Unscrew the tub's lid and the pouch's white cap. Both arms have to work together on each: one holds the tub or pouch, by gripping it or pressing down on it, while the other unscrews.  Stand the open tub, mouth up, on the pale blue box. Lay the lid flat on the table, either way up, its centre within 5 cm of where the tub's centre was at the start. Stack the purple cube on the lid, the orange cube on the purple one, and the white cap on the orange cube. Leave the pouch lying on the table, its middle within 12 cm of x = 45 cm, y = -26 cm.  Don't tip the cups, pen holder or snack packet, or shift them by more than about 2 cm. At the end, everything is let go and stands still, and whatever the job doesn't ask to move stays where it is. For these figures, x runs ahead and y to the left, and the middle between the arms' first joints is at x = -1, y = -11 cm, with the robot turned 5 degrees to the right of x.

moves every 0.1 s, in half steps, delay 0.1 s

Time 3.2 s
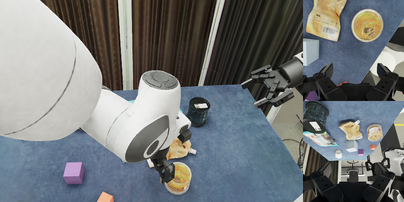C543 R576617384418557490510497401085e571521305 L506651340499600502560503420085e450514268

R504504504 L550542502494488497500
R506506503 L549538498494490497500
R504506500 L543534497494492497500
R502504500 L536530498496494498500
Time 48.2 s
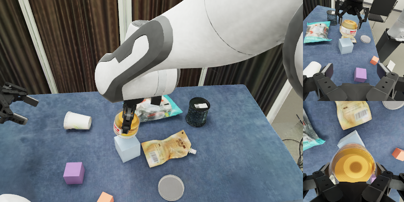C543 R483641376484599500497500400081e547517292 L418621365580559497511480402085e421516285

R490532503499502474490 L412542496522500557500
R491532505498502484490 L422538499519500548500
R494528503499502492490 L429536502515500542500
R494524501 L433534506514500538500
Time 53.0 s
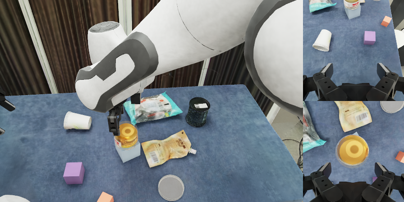C543 R476643375502600502497502400085e543520297 L400628363550587506511500401085e431513276

R425498433495498505500
R442498447495498505500
R439514451496498504500
R439530455496498504500
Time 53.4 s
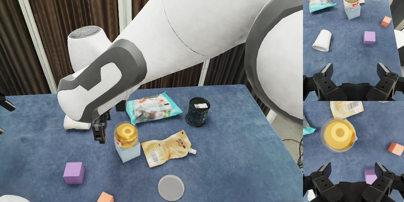C543 R467642367502600502499502400085e540520296 L400628363550586506511500401085e431513276

R429544453496496504500
R441540467
R437546469500496504485
R437548471500496504485
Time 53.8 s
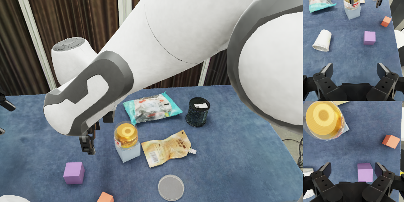C543 R459647360502600500501500400085e537522298 L400628363550586506511500401085e431513276

R433550468500496504486
R441542471
R443538473
R450532478500496504500
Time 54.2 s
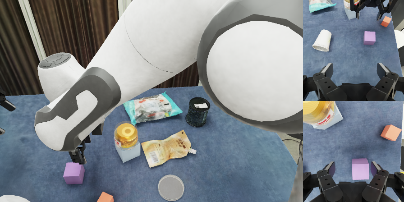C543 R451654355502600500502500400070e532525302 L400628363550586506511500401085e431513276

R456528483
R460522483
R465518488
R469514490
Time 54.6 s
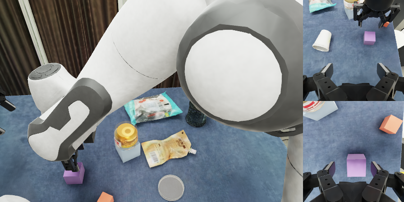C543 R446659352502600499504499400070e528528304 L400628363550586506511500401085e431513276

R473512493
R475510493
R477510493502498504500
R477510493
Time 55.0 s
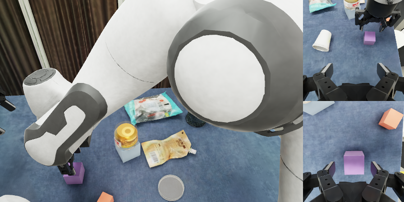C543 R444661351502600499504499400070e526529305 L400628363550586506511500401085e431513276

R480506496
R484502498
R488500501
R490498503
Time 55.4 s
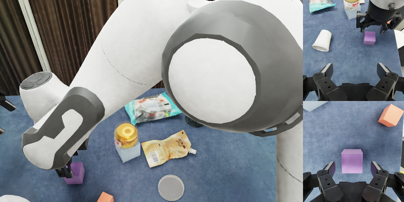C543 R442662350502600500504499400070e525530306 L400628363550586506511500401085e431513276

R492498501
R496498500
hold
hold
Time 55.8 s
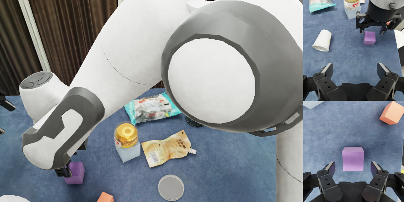C543 R441662350500600500504500400070e525530306 L400628363550586506511500401085e431513276

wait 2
R500524498
R500544498
R500554498
R502558498
R502550502
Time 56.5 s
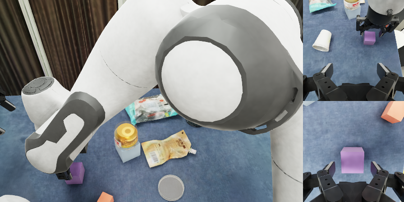C543 R440667350500600500505500400070e524532308 L400628363550586506511500401085e431513276

R502540504
R499528506
R499522506
R497518508
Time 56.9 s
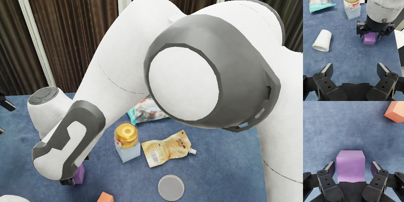C543 R441673349500600499505499400070e521535311 L400628363550586506511500401085e431513276

R499518508
R499512508
R499508508
R499500508
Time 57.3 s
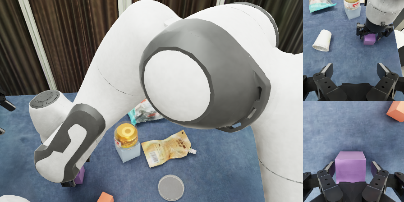C543 R441676349500600499505499400070e520537311 L400628363550586506511500401085e431513276

R499492506
R499492506502500500460
R500492504500500500460
R502494502500500500460
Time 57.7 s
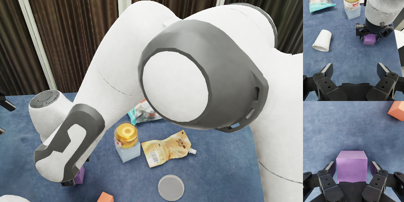C543 R441676350500600500505500400061e520537311 L400628363550586506511500401085e431513276

R502494502500500500460
R504496500500500500460
R504496500500500500460
R504496500500500500460
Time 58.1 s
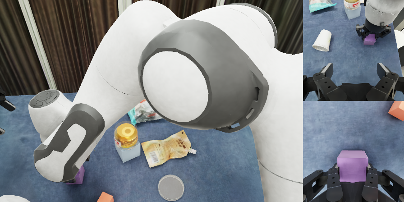C543 R440676350500600500505500400042e520537311 L400628363550586506511500401085e431513276

R504496500
R504496500
R504496500
R502496500
R502496498
R502496498
R502496498
R502496498
R502496498
R502496498
R502496496
R502498496
R502498496
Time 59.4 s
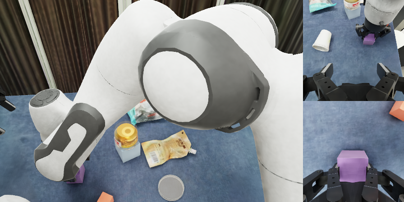C543 R441675350500600500505500400042e520537311 L400628363550586506511500401085e431513276

R502500496
R502500496
hold
hold
hold
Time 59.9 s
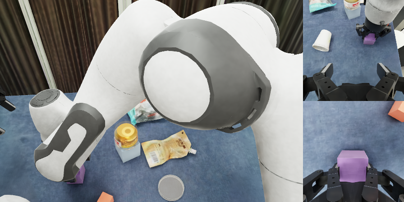C543 R441675350500600500505500400042e520536311 L400628363550586506511500401085e431513276

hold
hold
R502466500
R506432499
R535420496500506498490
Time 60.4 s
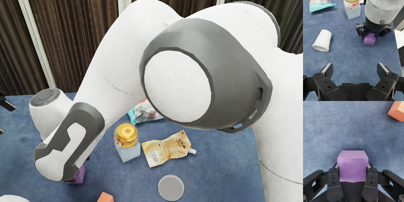C543 R441674350499600500505500400042e521535310 L400628363550586506511500401085e431513276

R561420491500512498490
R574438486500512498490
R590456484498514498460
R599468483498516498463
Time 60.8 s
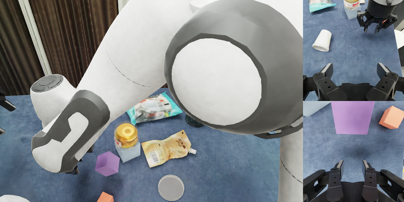C543 R447663350499600501500501400032e527528304 L400628363550586506511500401085e431513276

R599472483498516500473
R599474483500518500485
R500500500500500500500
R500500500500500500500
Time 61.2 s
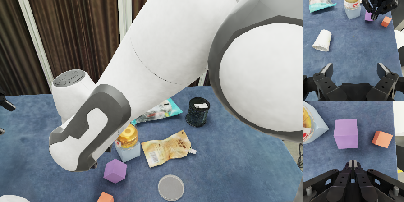C543 R460659348501600500491500400002e534523298 L400628363550586506511500401085e431513276

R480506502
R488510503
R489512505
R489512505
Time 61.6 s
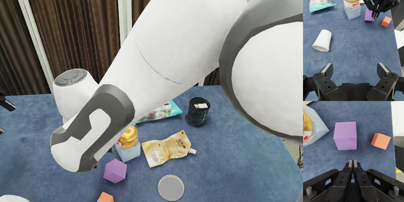C543 R460658348500600500492500400002e535522297 L400628363550586506511500401085e431513276

R495512505498484500540
R499512506498470500540
R505512509498456500540
R509512509498450500540
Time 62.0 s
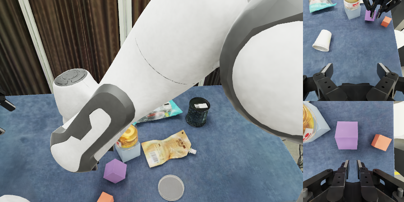C543 R460658348500600500500500400023e535522297 L400628363550586506511500401085e431513276

R513512508498448500540
R513512508500448500528
R513510506500448500514
R511508505500446500500
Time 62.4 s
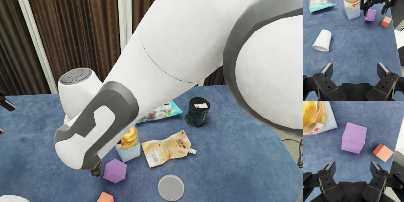C543 R463659349500600499528499404070e536521298 L400628363550586506511500401085e431513276

R511508505502446500500
R513506508502446500500
R515504508502446500500
R515504508502446500500
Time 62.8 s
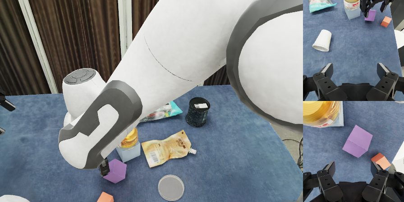C543 R464659349500600498550498413070e537521298 L400628363550586506511500401085e431513276

R517502510504446500500
R517500508504446500500
R517500508504446500500
R519498508504446500500
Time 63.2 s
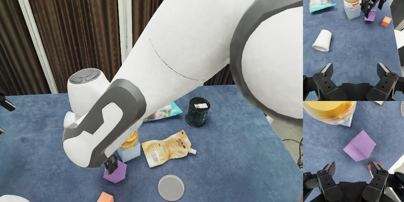C543 R466660349500600497571498429070e538521299 L400628363550586506511500401085e431513276

R519496508506444501500
R521496508506444501500
R521494508506444499500
R523494509506446499500
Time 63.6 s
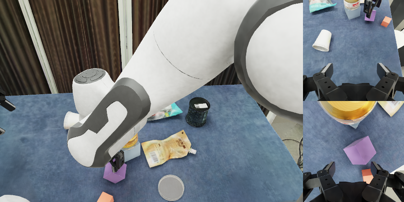C543 R468661350500600496587499451070e539521299 L400628363550586506511500401085e431513276

R521494508506446499500
R523494511506444499500
R523494511506444499500
R523494511506444499500
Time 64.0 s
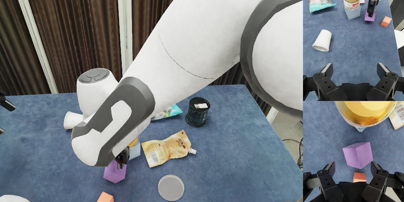C543 R471661350500600496598499479070e541521299 L400628363550586506511500401085e431513276

R517494510506460499500
R513494508506476499500
R507494507506488499500
R505494507508492499500
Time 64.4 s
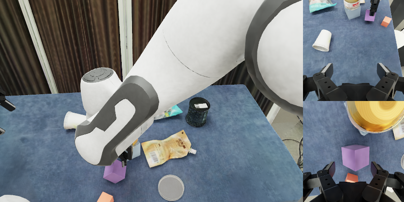C543 R472661350500600496600500493070e541520299 L400628363550586506511500401085e431513276

R505494507508494499500
R505494507506494499500
R507494507506496499500
R505494505
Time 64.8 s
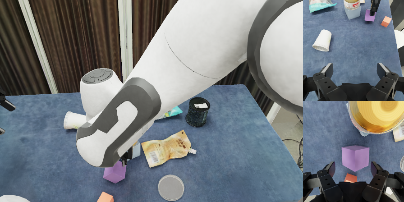C543 R473660351500600498600500496070e542520299 L400628363550586506511500401085e431513276

R502496502
hold
hold
hold
